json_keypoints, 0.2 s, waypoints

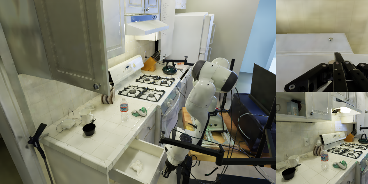R 282 392 -141, 25 -8 -97, 30 95 0, 0. Camera 339 1113 780, 14 -89 -43, -99 -16 0
{"arm": {"points": [252.4, 401.4, -24.8, 279.1, 381.9, -140.6, 285.3, 401.4, -140.6]}}

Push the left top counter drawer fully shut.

{"arm": {"points": [251.7, 401.0, -23.6, 278.4, 381.5, -139.4, 284.4, 400.7, -139.5]}}
